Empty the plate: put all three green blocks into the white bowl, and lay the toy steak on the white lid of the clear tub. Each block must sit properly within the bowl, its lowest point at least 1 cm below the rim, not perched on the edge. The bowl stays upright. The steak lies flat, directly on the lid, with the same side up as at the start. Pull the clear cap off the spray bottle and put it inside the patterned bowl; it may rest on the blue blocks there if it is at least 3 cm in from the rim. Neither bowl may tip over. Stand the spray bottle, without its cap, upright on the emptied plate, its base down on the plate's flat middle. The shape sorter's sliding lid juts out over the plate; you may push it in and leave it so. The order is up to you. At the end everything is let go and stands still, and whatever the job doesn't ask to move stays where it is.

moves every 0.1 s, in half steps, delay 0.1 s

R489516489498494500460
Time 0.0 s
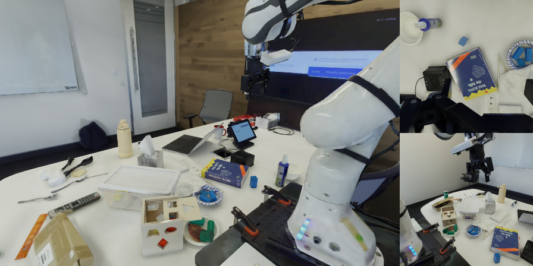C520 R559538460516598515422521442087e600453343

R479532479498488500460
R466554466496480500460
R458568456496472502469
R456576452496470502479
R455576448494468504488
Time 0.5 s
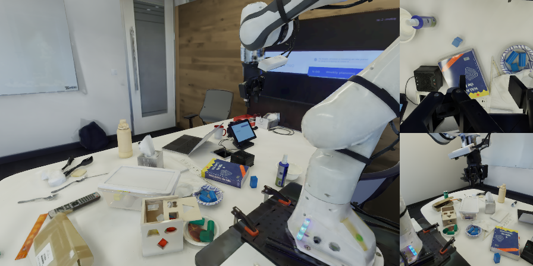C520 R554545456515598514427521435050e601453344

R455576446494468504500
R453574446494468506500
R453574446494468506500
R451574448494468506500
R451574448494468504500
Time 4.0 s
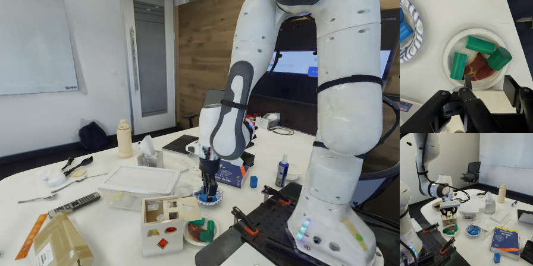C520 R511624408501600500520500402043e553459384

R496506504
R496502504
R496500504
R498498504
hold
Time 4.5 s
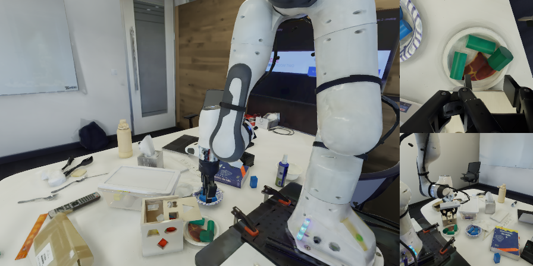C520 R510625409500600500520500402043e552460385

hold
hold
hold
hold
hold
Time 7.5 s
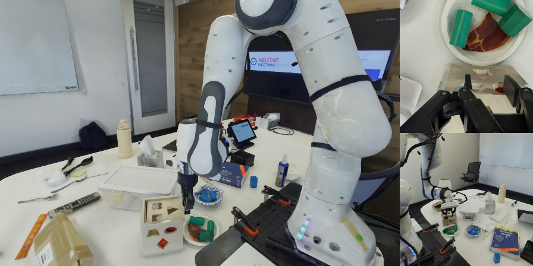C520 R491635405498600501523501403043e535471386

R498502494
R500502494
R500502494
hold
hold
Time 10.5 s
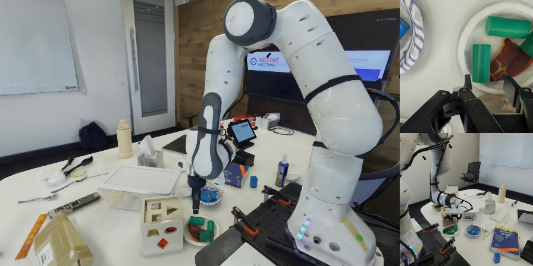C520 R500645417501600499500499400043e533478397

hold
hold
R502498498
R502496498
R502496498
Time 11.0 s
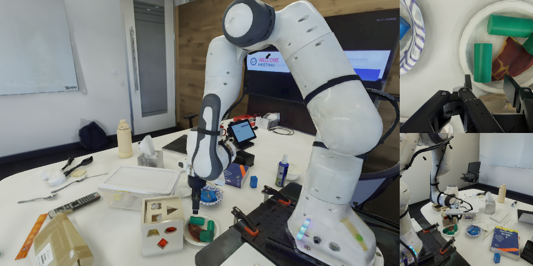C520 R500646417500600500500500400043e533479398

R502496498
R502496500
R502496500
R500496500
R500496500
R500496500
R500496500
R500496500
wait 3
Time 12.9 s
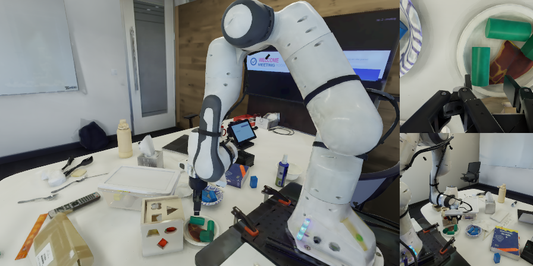C520 R501647416500600499500499400043e532480398

R500560508
R495554512
R493548514
R493544514
R495542514
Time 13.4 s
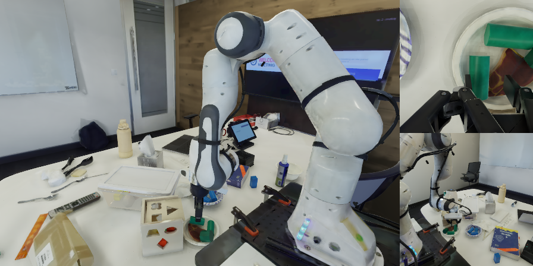C520 R502654415500600499500499400043e529486400

R495542514
R495538512
R497532512
R497528512
R497524512
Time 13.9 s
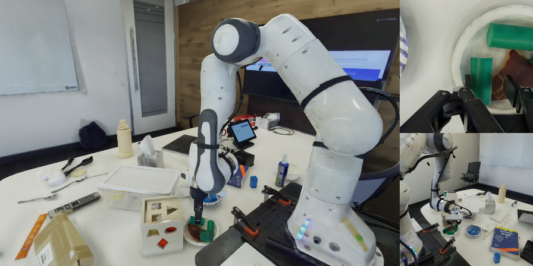C520 R502657415500600499500499400043e527489401

R497522512
R497520512
R498518510
R498514506
R498508502
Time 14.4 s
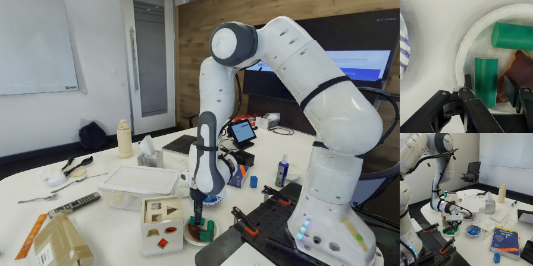C520 R502660417500600500500500400043e526491402

hold
hold
R500496500
R500496500
R502496500
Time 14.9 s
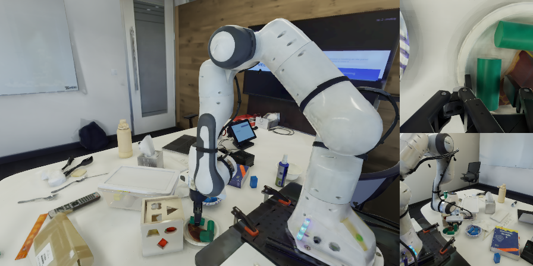C520 R502660417500600500501500400043e525492403

R502496500
R502496498
R500496498
R500496498
R500496498
R500496498
R500496498
R500496498
R500496498
R502496498
R502498496
R504498496
R504498496
hold
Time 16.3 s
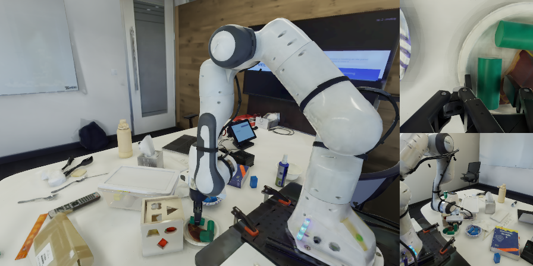C520 R502660417500600500501500400043e526492403

hold
hold
hold
hold
R498500500500500500460
R498502500500500500460
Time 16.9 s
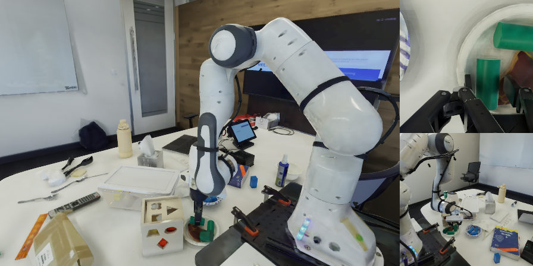C520 R502660417500600500501500400042e526492403

R498502500500500500460
R498502500500500500469
R498502500500500500471
R498502500500500500471
R498502500500500500471
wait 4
R500476502
R502452504
R506424506
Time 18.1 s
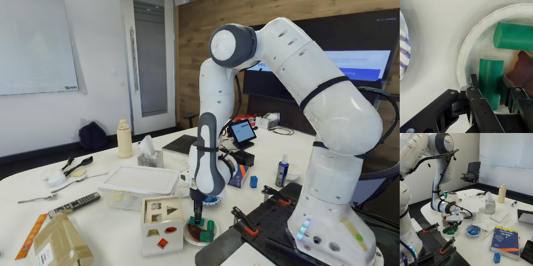C520 R501659417499600500501500400029e527489402

R514402505
R531392514
R543392524
R564412541498498496490
R577432554498494496490
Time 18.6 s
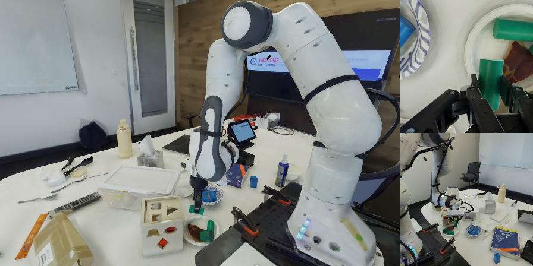C520 R502645420498600501500501400029e534479400

R587458564498490496490
R590476570498490498490
R590486570498490498490
R586490570498488498490
R582492570498488498490
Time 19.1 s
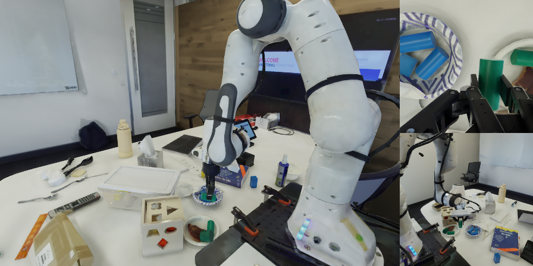C520 R515639432499600501503501400029e546473405

R578490570498488498490
R578490570498488498490
R574490572498488498490
R572492575498488498490
R570492575498488500490
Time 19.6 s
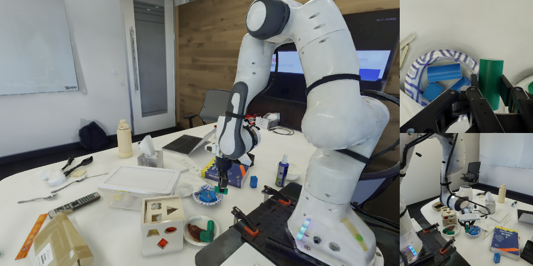C520 R529639444500600500507500400029e556473412

R570494575498488500490
R570494575498488500490
R570496577498488500490
R568498577498488500490
R568500577498488500490
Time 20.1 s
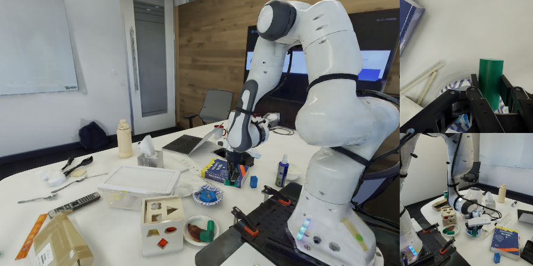C520 R542638457500600501510501401029e567473417

R568502575498488500490
R568506575498488500490
R568508575496488500490
R566512575496488500490
R566512577496488500490
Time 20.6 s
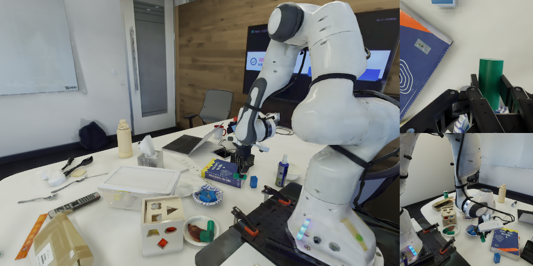C520 R556636470500600501514501401029e577473420

R566512577496488502490
R566512577496488502490
R566514577498488502490
R566514577498488502490
R566514577496488502490
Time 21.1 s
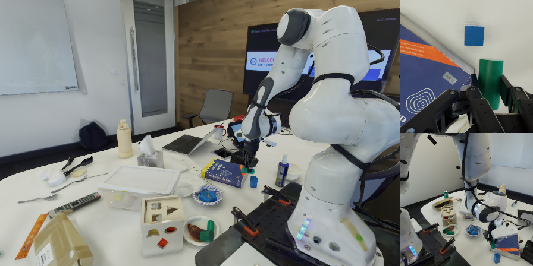C520 R569636483501600501518501402029e586476423

R564514577496488502490
R566514579496488502490
R566516579496490502490
R564516579496490504490
R564518579496490504490
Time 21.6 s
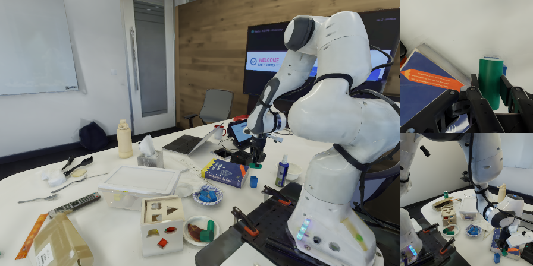C520 R582635496502600501522501403029e594480426

R562518579498488504490
R562518579498490504490
R562518577496490506490
R564518575496490506490
R566518575496488506490
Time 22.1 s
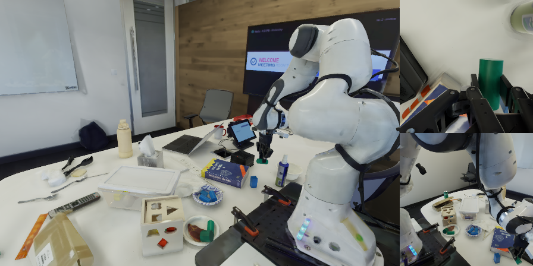C520 R595635509503600501526500404029e601486429

R568520573496488506490
R569522569496488508490
R571522565496490508490
R577524552496490508490
R580524542498492508490
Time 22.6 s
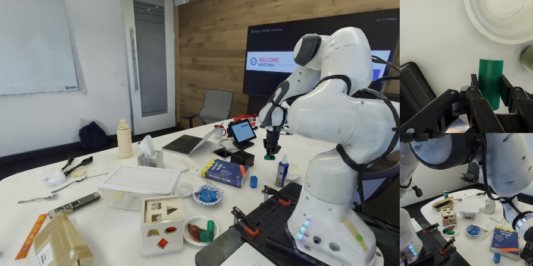C520 R610635521504600501531499405029e607493431

R583526522498492510490
R580528506498492510490
R556526497497492510490
R546528494497492510490
R536528492497492510490
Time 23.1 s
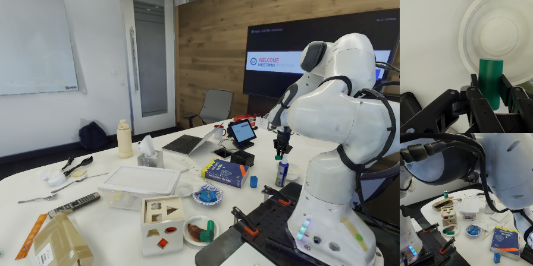C520 R627636523504600501534499406029e614498431

R532530492498494508490
R528528495498494508490
R524528495498494508490
R520528497498494508490
R516528497498494508490
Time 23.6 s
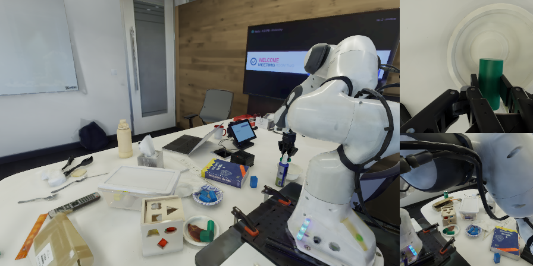C520 R634638522503600500536499407029e617500431

R514528499498496508490
R512526499498496508490
R512526499498496508490
R512526497498494508490
R506524498498496508490
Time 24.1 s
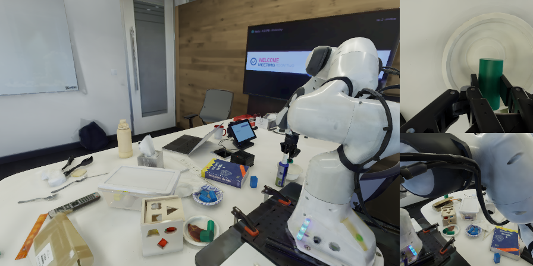C520 R637640521503600500537499407029e619501430

R502520498498496508490
R498518500500496508490
R496516500500496508490
R496516500500496508490
R494516500500496508490
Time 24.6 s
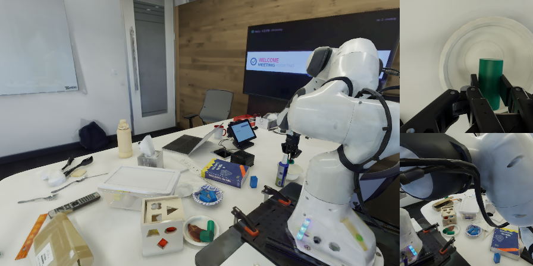C520 R638641521503600500537499407029e620502430

R494516502500498506490
R496512502
R496506504
R498502504
hold
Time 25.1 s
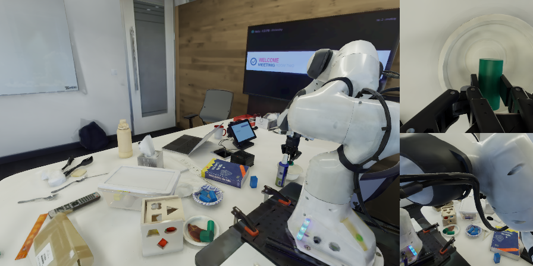C520 R638643521500600500538500408029e621504431

hold
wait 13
R498520498
R498540498
R498540500
R498550504
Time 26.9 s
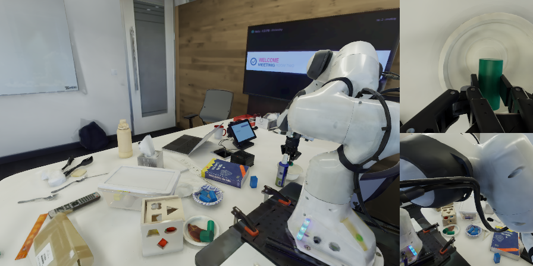C520 R637645520499600499538500408029e621505431

R503550512
R505550518
R505546522
R505536524506500498490
R507530524506500498490
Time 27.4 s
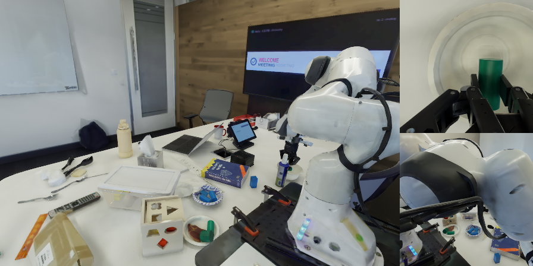C520 R636652518498600497538498408028e621510432

R507528524506500496490
R507528522506498496490
R507528520506498496490
R505526520506498496490
R507526520506498496490
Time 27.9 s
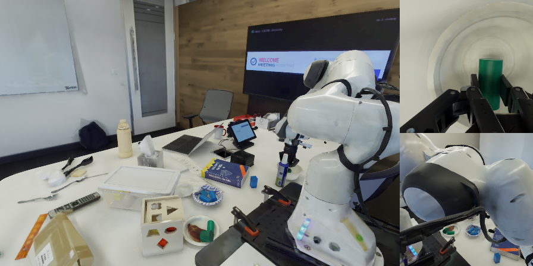C520 R636655519498600497538498408028e621513433

R507522520508498496490
R507518520508498496490
R509516520508498496490
R509514518506498496490
R509512518506498496514
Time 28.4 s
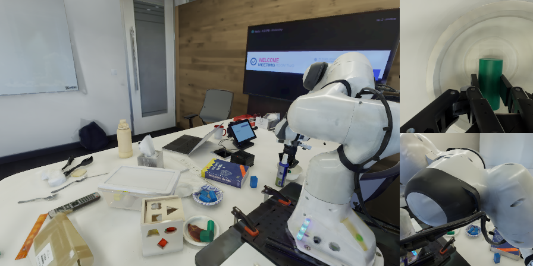C520 R636657519498600497538498408028e621515434

R507512518506498496512
R507510516506498498512
R504508510504498498506
R504506504
hold
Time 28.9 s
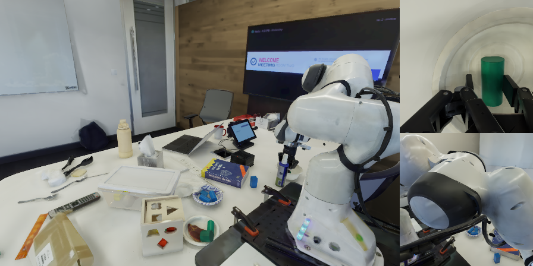C520 R637658521499600500538500408040e621516434

hold
hold
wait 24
R498474498
R496450500
R492424500
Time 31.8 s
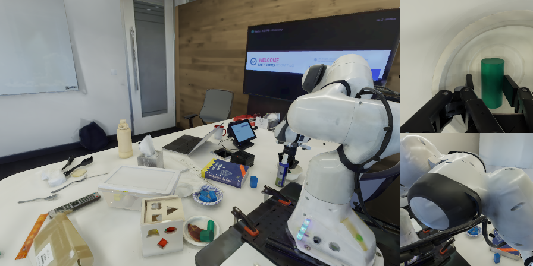C520 R637657522500600500539500408040e620514434

R488406499
R470406497
R452414496
R428438500494504502500
R412462504494504502500
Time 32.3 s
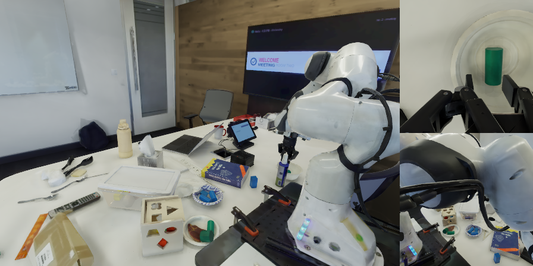C520 R634643524500600502540502408040e619505432

R402482507496504500500
R398494509
R400498499
R406498493
R413496478498500498506
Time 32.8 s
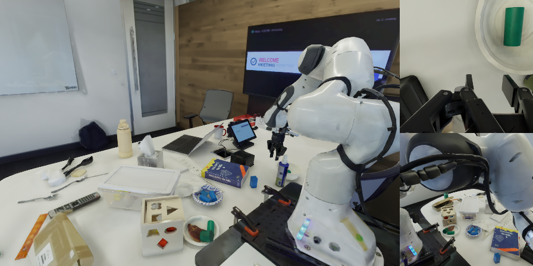C520 R615639525499600500540500408040e612500433

R416494470500496498506
R422494458500490496500
R425494450500486496500
R431494441500484496500
R435492437502484496500
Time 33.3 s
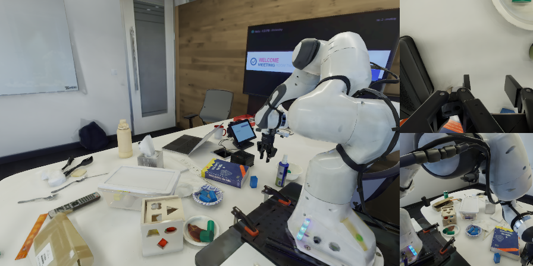C520 R599640518500600497546497411046e606496433

R437492433502484496500
R438492431502484496500
R440490431502486496500
R442490431502486496500
R445490433502486496500
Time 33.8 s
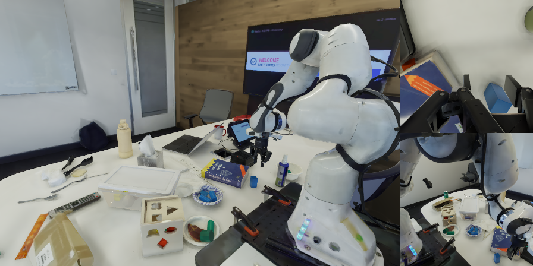C520 R587640504501600495556495417046e601489430

R445490433504486496500
R445490435504486496500
R445490435504484494500
R447488437504484494500
R447488441504484496500
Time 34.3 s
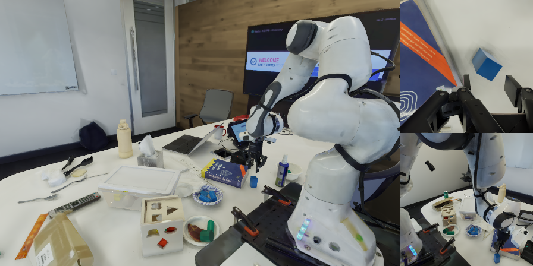C520 R575640488503600494565493424046e596483428

R445488443504486496500
R447490443504486496500
R447490445504486496500
R445490445504484496500
R443490447504484496500
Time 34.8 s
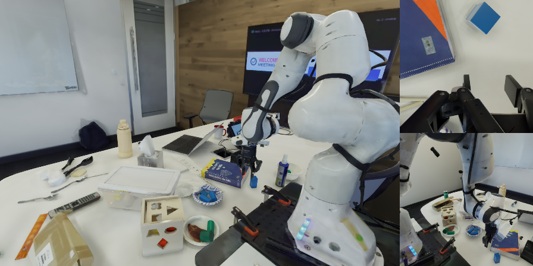C520 R565640473506600492573490432046e589479425

R443490449506484496500
R443490449506486498500
R441490449506486498500
R441490449504486498500
R441490451504486498500
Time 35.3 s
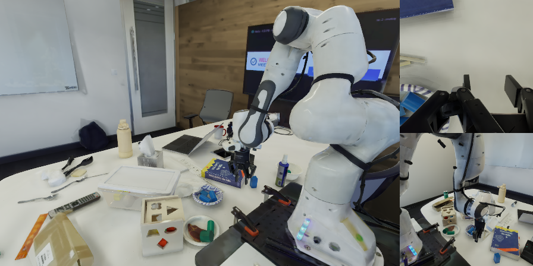C520 R554640459509599492580488441046e581476422

R440490453506484498500
R440490453506484498500
R438492453506484498500
R436492453504486500500
R436492455504486500500
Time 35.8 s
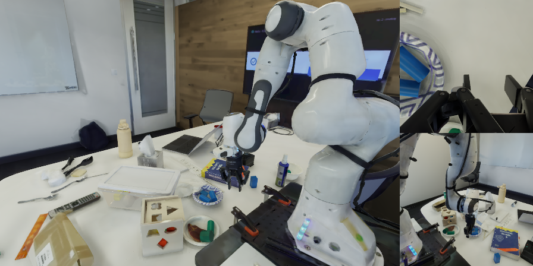C520 R543640444512599491586486451046e572474419

R434492455504484500500
R432492455506484500500
R428492454506484500500
R426492452504484500500
R424492452504484502500
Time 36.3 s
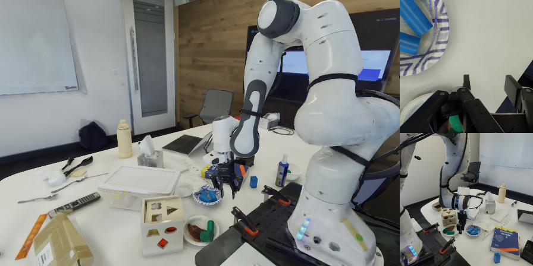C520 R532640429514599492591484462046e563473415

R426498452504484500500
R430504455504486500500
R445504475504490500500
R449514481504492500500
R455520488504492500500
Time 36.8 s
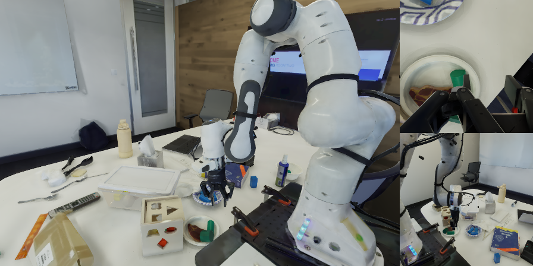C520 R523640418515599492594483471046e557473412

R455526488502492498500
R456528494502494500500
R456528500504494500500
R458528508
R461526512
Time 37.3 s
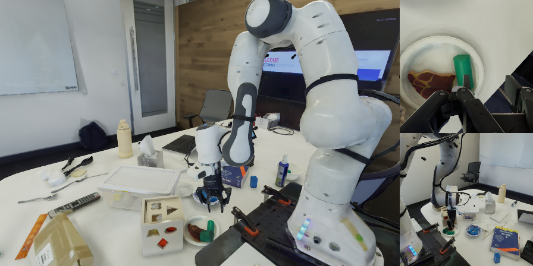C520 R520642411516598493596482476046e552474411

R463526514504498500500
R463526516
R463526516504498500500
R465524518
R467522520
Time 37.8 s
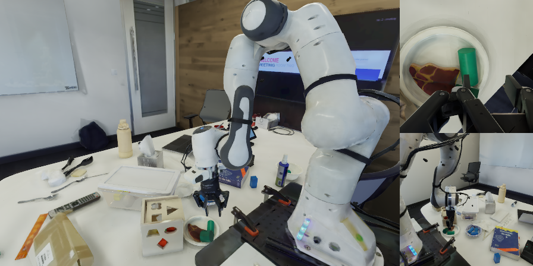C520 R517644408517598493596482478046e549476411

R471518523
R475516527
R475514527
R477514529
R475514527
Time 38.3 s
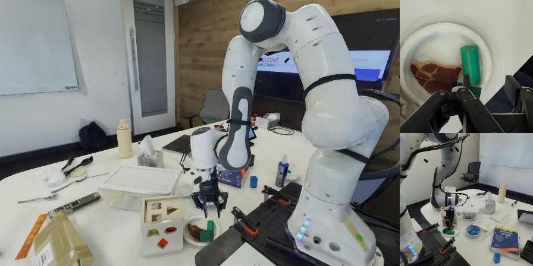C520 R516645408517598493596482479046e548477412

R479512523
R485510515
R494506508
hold
hold
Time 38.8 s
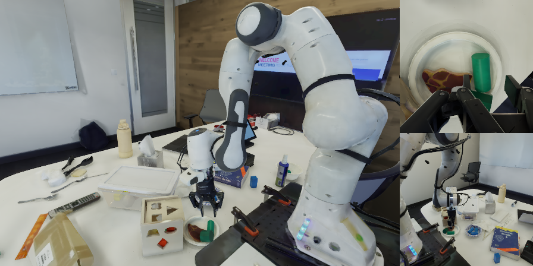C520 R513647411517598495596483478046e546479412

R504496500
R504496498
R502496498
R502496498
R502496498
R502496498
R502496498
R502496498
R502496498
R502496498
R502496498
R502496500
R500496500
hold
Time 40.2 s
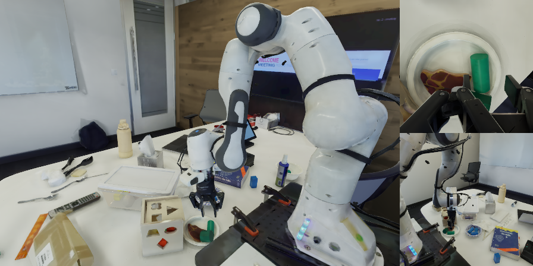C520 R514647411517598495596482478046e546479412

hold
hold
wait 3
R500518500498498500500
R502536500
R504552500
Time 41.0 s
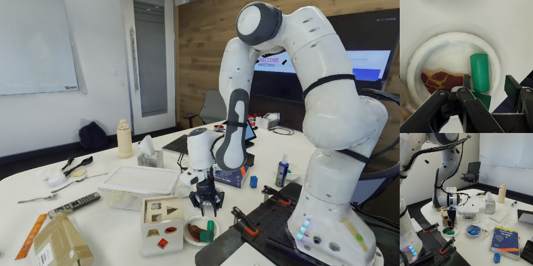C520 R514647411517598495596482478046e546479412

R504562500
R496564500
R490562500
R488550501
R488544503
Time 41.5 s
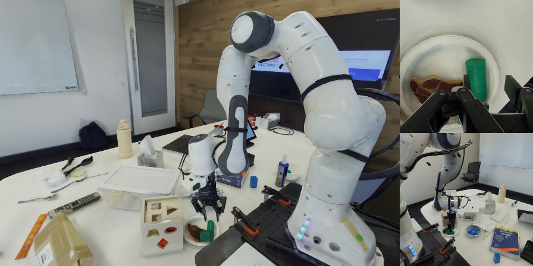C520 R516653411519598495596480479046e543484414

R488540503
R490540502
R490542500
R492542500
R490538500
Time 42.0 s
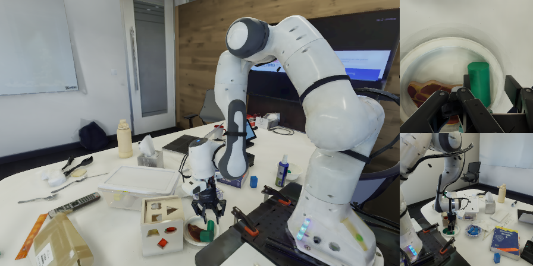C520 R517656411519598495596480479046e541487415

R490532500
R490528500
R490524500
R490522500
R490522500
